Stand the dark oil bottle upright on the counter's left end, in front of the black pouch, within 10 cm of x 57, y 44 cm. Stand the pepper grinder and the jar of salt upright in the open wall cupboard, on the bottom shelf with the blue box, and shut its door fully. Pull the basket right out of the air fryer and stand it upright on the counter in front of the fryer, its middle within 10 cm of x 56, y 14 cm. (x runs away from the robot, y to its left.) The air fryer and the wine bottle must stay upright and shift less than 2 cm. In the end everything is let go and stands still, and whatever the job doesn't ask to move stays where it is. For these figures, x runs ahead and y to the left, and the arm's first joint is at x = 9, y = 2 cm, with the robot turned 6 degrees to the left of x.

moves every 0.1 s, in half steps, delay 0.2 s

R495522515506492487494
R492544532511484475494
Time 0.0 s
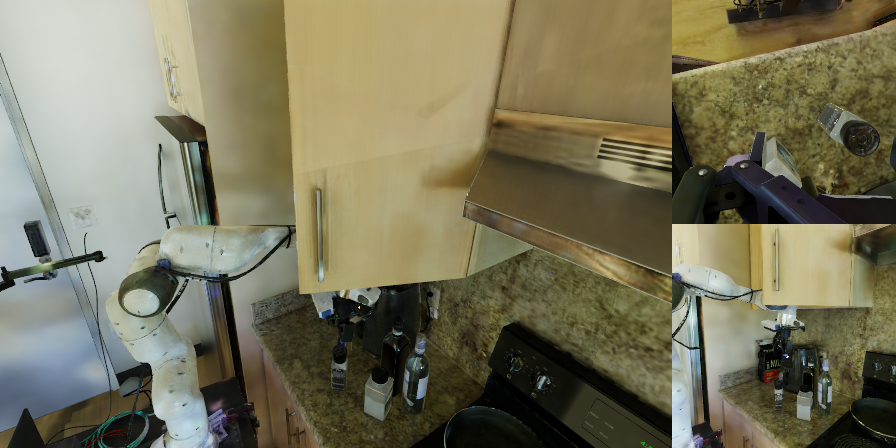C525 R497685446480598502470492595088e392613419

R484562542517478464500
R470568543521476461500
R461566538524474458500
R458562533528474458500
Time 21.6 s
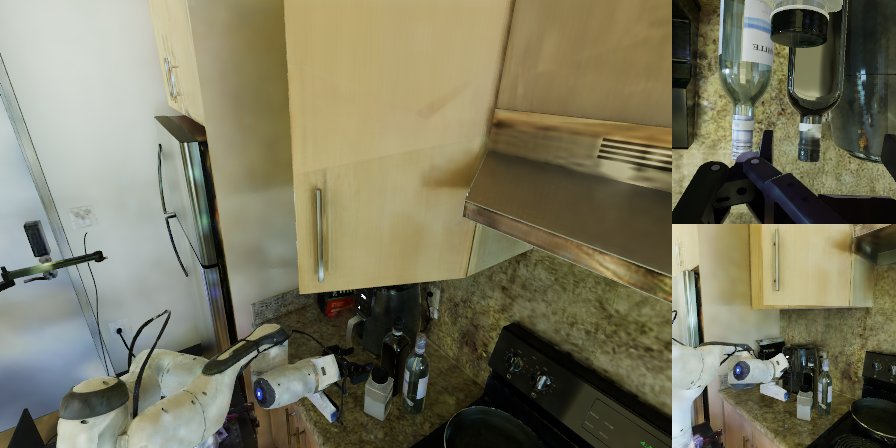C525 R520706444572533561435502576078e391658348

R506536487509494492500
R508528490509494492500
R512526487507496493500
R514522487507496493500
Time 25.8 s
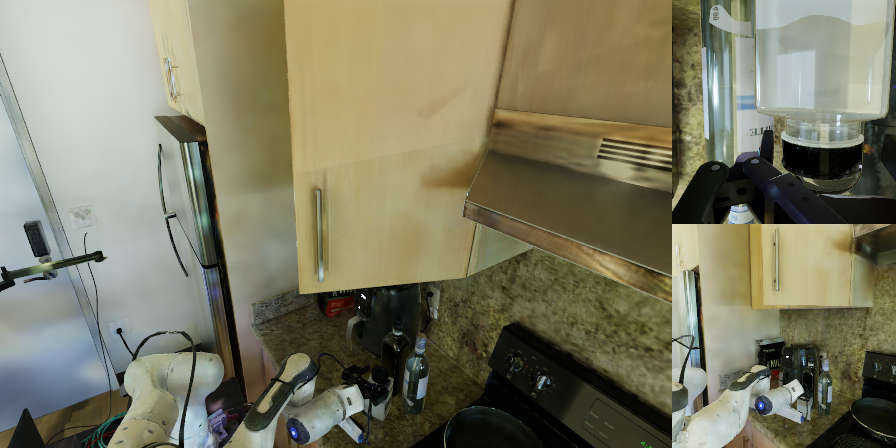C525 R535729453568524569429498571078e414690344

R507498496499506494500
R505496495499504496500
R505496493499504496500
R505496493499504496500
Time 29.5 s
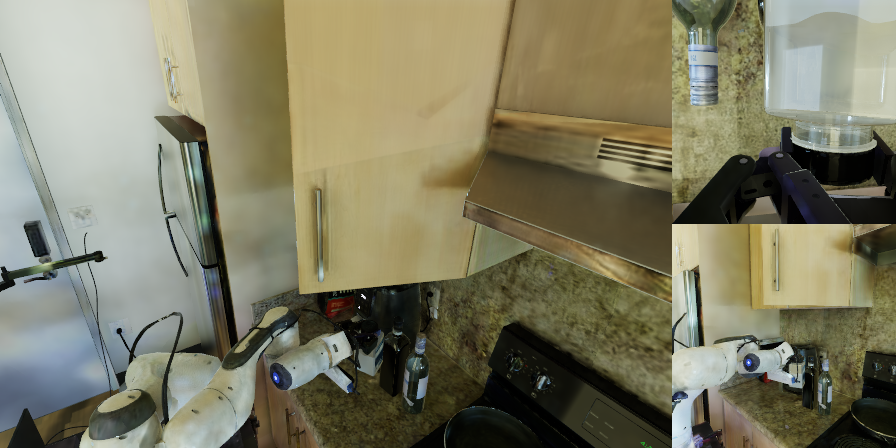C525 R525681462571519567431500573053e403656351

R475384548495508507490
R477386549495508507490
R483390550495506507490
R491392549497506507490
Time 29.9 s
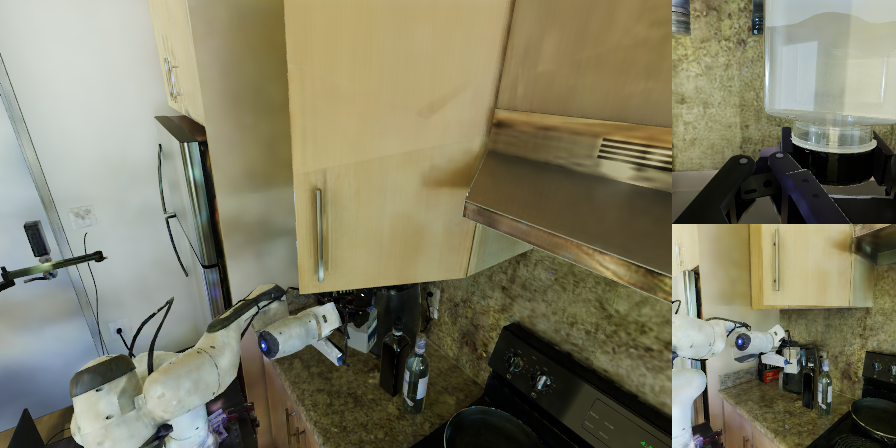C525 R520665467573519565433501575053e396644358

R498390543497506507490
R502386540499506506490
R505380538499506506490
R507374535501506506490
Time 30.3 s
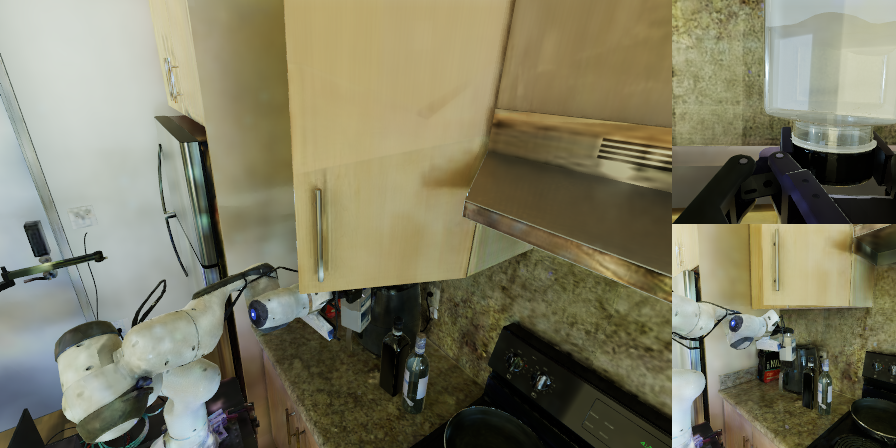C525 R516650473575520563435502576053e386632368

R511370533502506508490
R512366530502506508490
R514354530502506508490
R514346530502504508490
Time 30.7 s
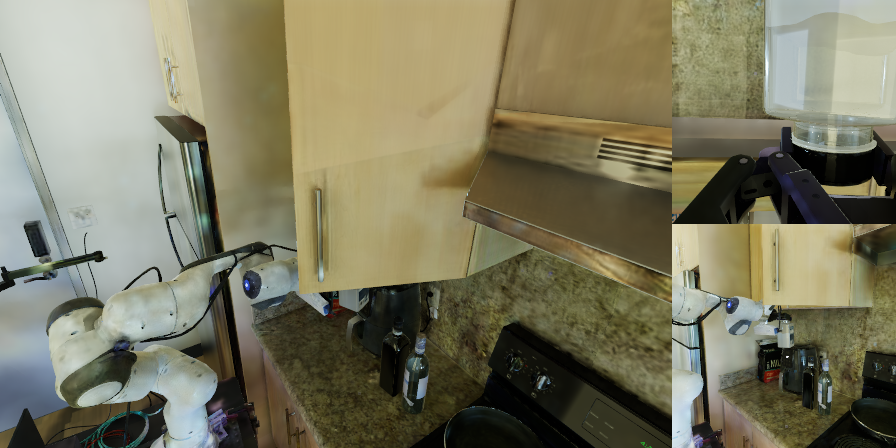C525 R515632476576520562437503577053e376626379

R516336529502504508490e475464589
R518332527504504507490
R520330527502506508490
R521332524502506508490
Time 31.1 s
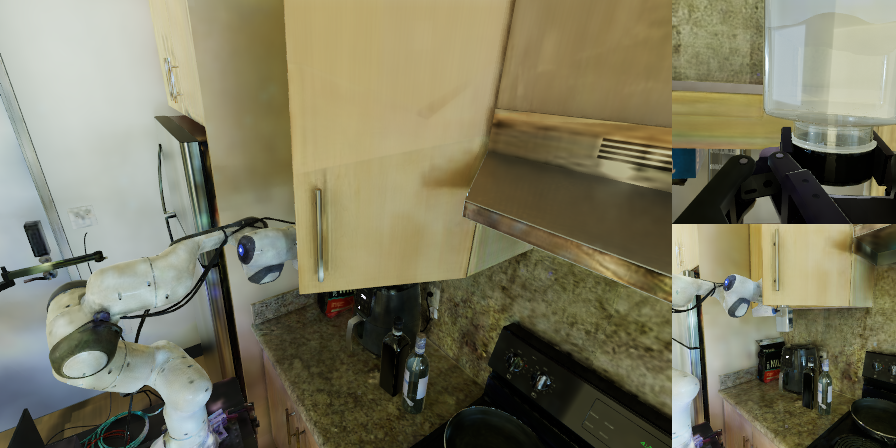C525 R514609479577520561438502578053e368622390

R525332526502506508490
R530332529502506508490
R541334533502506508490
R550336535500506508490
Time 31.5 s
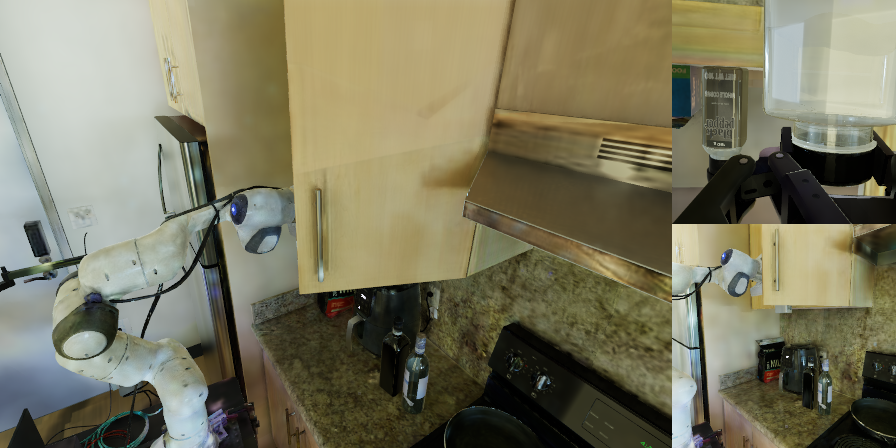C525 R512584480577520560438502579053e368619398

R571346547500506508490
R591354557499506506490
R585400550501506506490
R596432554501506506490
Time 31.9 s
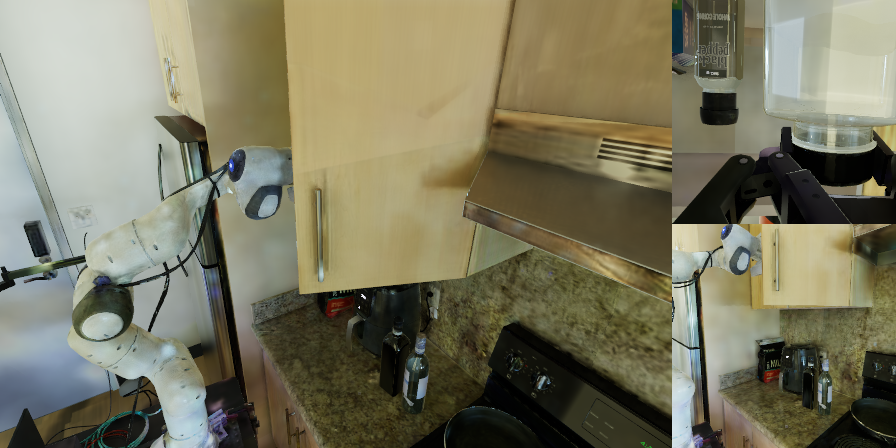C525 R516560485577520560438502579053e377615408

R603456555502506508490
R603462555502504508490
R606470560502502508490
R607480564504500507490
